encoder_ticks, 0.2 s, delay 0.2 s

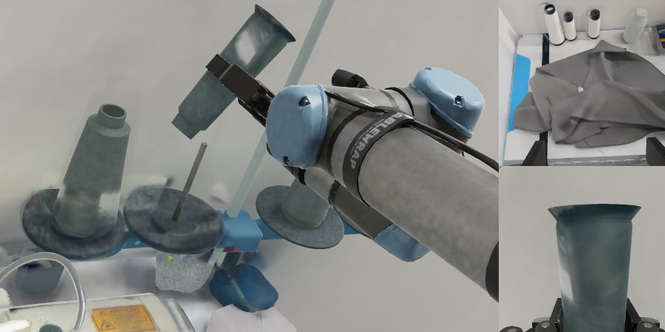R joints -91 -109 -86 -167 253 -146, 768 -370 240, 97 26 -1, 21 -80 -56, 50. L joints -46 -54 -109 -85 71 40, 380 357 297, 49 -1 -87, -2 -100 1, 88. Camera -2 197 710, 65 -56 -52, -44 -83 34
1017,813,1075,144,4923,384,50,1521,1432,806,1076,2855,2508,88

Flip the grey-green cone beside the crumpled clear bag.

1029,837,1037,178,4936,1021,9,1521,1432,806,1076,2855,2508,88
